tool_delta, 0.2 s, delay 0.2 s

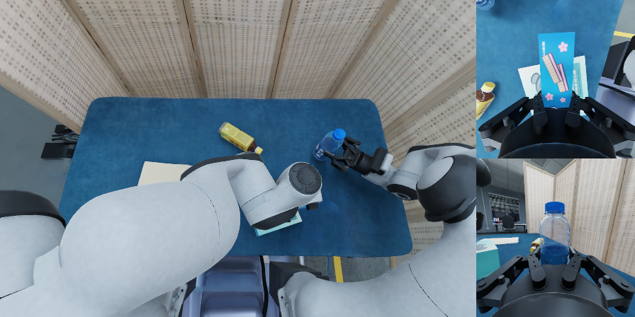R 364 731 334, -84 -3 53, 53 -5 84, 59. L 143 732 113, 1 100 -1, 13 -1 -99, 45. Camera 857, 1 93 36, 100 -1 0

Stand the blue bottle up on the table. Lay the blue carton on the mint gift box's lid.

R472506495499505504460 L489500502502499500460
